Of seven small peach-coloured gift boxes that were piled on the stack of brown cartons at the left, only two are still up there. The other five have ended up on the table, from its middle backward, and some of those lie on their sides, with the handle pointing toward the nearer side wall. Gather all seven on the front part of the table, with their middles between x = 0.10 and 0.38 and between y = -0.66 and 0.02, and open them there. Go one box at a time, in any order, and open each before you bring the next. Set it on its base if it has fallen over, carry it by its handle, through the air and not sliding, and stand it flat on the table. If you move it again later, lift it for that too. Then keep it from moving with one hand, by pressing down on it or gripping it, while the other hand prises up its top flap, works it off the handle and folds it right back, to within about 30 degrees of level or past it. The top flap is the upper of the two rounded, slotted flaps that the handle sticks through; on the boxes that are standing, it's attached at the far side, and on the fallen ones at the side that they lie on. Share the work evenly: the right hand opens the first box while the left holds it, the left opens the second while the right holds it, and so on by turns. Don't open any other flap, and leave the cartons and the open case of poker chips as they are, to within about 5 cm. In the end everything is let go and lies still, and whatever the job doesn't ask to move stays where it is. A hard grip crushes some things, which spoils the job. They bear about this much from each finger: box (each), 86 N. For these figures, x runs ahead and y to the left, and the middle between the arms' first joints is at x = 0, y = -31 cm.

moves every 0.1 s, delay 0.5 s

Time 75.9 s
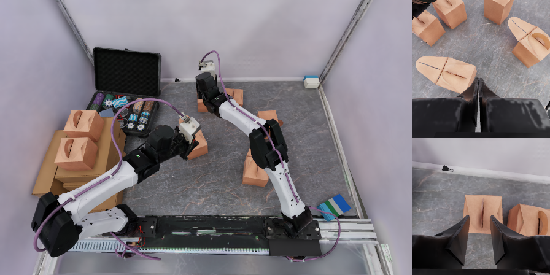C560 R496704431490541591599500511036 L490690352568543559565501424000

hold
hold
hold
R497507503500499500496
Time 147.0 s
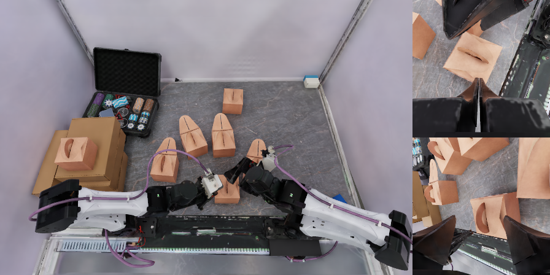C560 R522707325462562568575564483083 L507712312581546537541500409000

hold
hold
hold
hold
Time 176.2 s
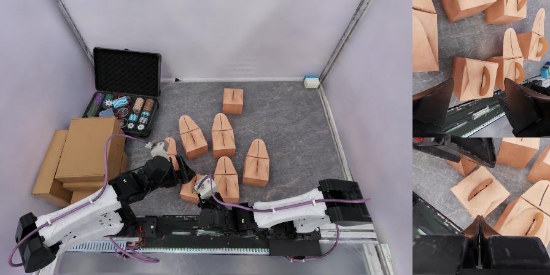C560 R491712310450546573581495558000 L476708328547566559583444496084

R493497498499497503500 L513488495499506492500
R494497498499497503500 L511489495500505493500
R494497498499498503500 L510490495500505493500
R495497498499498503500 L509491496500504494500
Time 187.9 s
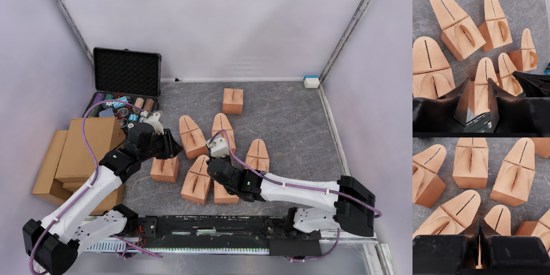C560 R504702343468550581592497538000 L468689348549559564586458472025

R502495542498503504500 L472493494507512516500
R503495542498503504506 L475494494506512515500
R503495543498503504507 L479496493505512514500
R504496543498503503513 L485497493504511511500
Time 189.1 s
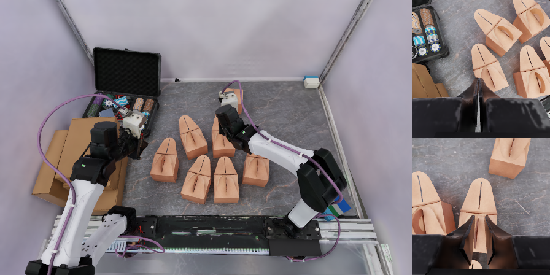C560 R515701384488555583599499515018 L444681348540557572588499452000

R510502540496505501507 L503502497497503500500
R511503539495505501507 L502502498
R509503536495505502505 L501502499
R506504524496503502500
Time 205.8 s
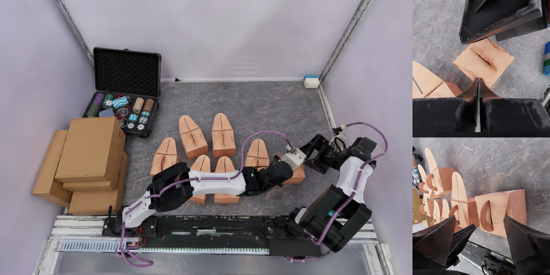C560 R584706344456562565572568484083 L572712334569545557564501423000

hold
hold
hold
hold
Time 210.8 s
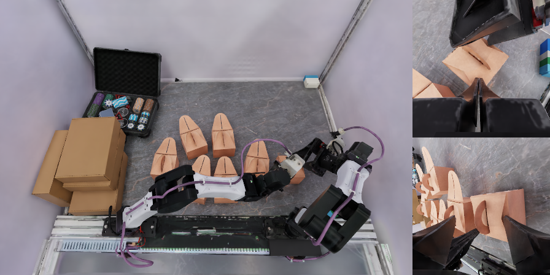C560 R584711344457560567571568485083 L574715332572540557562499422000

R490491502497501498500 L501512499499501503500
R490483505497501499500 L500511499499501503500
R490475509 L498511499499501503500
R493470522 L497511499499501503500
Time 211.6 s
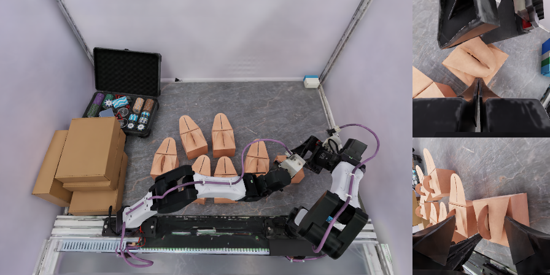C560 R580709347458560568573567486083 L574715332571541558563500422000

R507508537502503495500 L496510498498501503500
R509515537504503494500 L496510498498501503500
R511519535506503493500 L496510498498501503500
R513502527506502493500 L496501499498501503500
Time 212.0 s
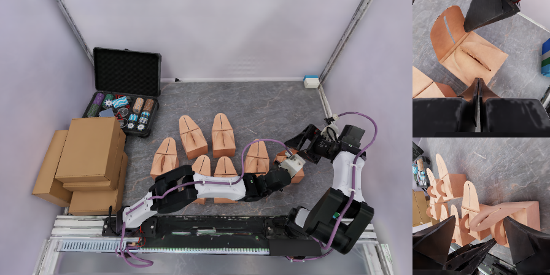C560 R578703353454560566571569486083 L574715332571541558563500422000

R513488515504502494500 L495492499498501503500
R513468506504502494500 L495476499498501504500
R515454504504502494500 L495459499498502503500
R512461502504501494500 L498456500
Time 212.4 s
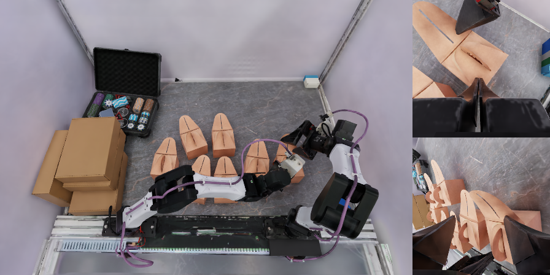C560 R578709362454561564570570484083 L574715332571540558563500422000

R508475500503500495500 L503454501499501497500
R502490497501499496500 L508452501500501492500
R502494498501499497500 L513449501501501489500
R503493501502499496500 L515445502501501487500
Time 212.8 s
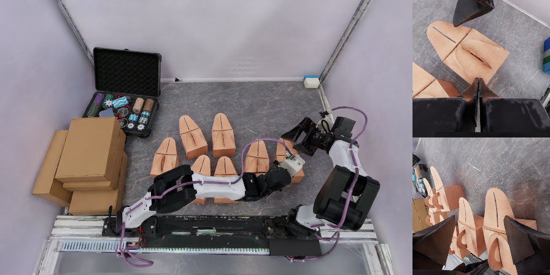C560 R580708364455561565570570483083 L572715332569544557563502422000

R503492502503500496500 L516443503502501486500
R503492503503500496500 L517443504502501484500
R504492503503500496500 L520442504502501483500
R503494503502500497500 L524437506503501479500
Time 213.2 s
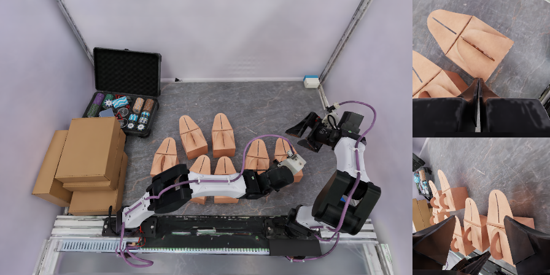C560 R581702364456561566570569483083 L568716331563554556562508422000

R503498502 L527434506504500477500
L530432507504500476500
R500502499 L530432507504500476500
L529432507504500476500
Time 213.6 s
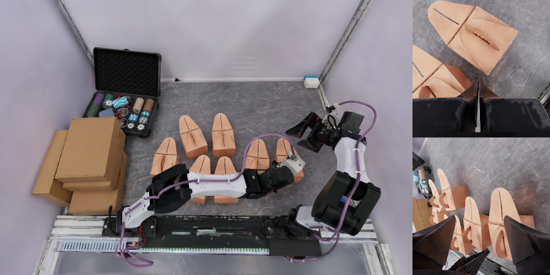C560 R582700364456561566571568484083 L565718330560560554560511421000

L527437506504500477500
L522447505504500480500
L518463505503500484500
L514481504502500490500
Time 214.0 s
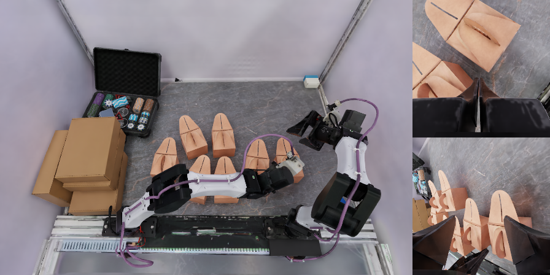C560 R582699365458561567573567485083 L565718329560560553560511421000

L510496502501500495500
L506503502
L504506502
L502508501
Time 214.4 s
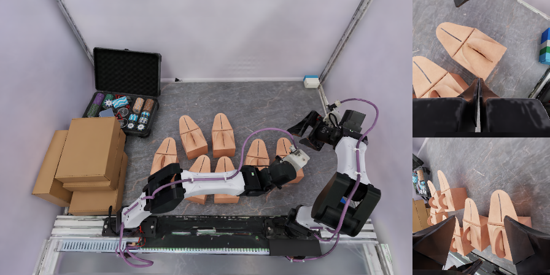C560 R582700365458561567573567485083 L570703330568549554561504421000

L501510501
L500511501
L499511501
L499511500
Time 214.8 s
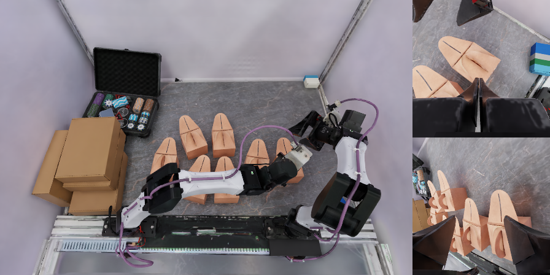C560 R582700365458561567573567485083 L572699331571544555561501421000

L499508500
L499505501
L499502500
hold
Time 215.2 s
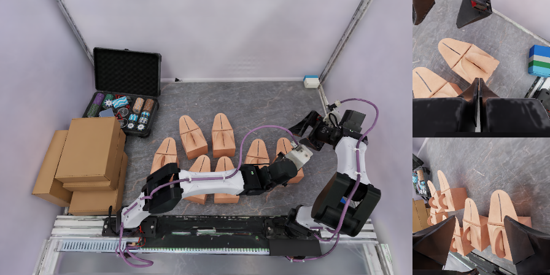C560 R582700365458561567573567485083 L573699331571544555561501421000

hold
hold
hold
hold
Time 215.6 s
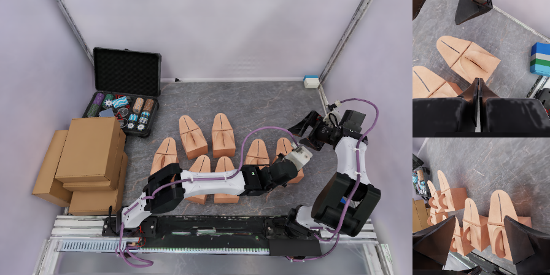C560 R582700365458561567573567485083 L573701331571545555561501421000

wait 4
R501498500 L498498500500500500525
R502495500 L497495501500500500525
R504488500 L495487500500500500540
R507479501 L492480500500500500528
R510471503 L490470501500500499540
R511468502 L489460501500500498532
R509472500 L488452501500500497529
R507475498 L487445501501500495515
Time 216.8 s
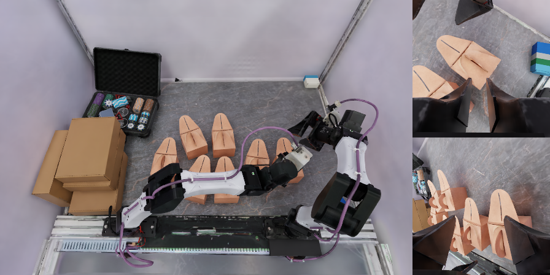C560 R582700364457562566572567484083 L572702331570546555561502421028

R504482498 L488449500501500495507
R502486498500497501500 L489457500501500495500
R500493498500497501500 L492468500501500496500
R500496499 L494476500
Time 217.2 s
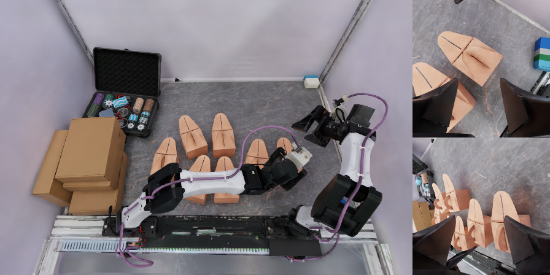C560 R586691365460561568573566484083 L571701331568549554561503421073

R500497501 L494478500
R500497502 L495478500500500497500
R501496503502498500500 L496477500500500496500
R501496503502498500500 L496476501501500496500
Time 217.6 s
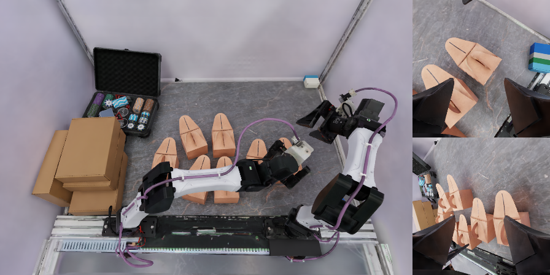C560 R587685365460562568573566483083 L569692331569547555561503421084

R501497503 L497478501501499496500
R500498502 L497481501501499496500
L499489500
hold
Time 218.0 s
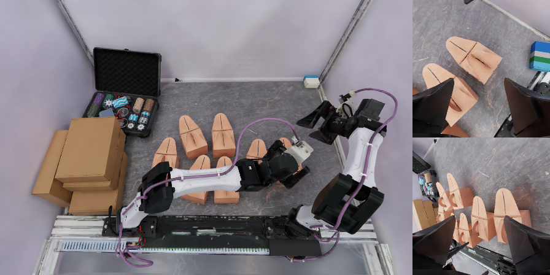C560 R587686364459562567572567482083 L568693331569548554561503421084

L501505501
L501507501
L501507501
L501507501
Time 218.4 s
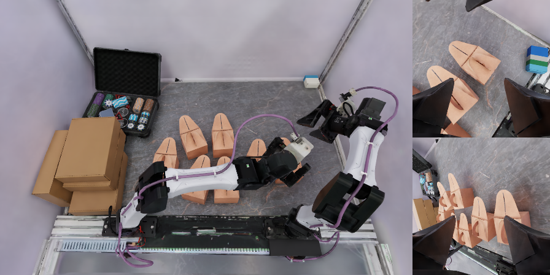C560 R587685365458561567573567484083 L568686331570545555561501421084

L501506501
L501506501
L501506501
L501506501
L501506500
L501506500
L501506500
L501506500
L501506500
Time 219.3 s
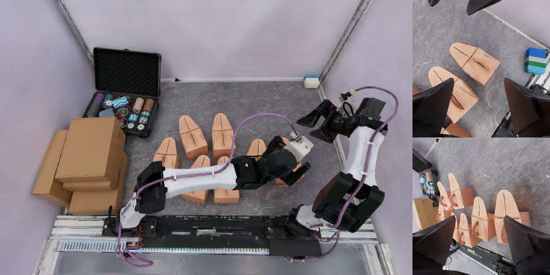C560 R587685365458561567573567485083 L567685331571544555561501421084

L501504499
L501502499
hold
hold
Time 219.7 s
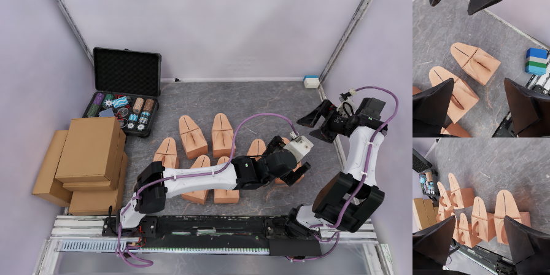C560 R587685365458561567573567485083 L567685331570544555561502421084

hold
hold
hold
hold
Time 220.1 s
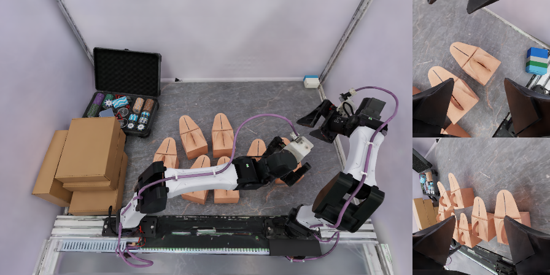C560 R587685365458561567573567485083 L568686331570545555561502421084

done
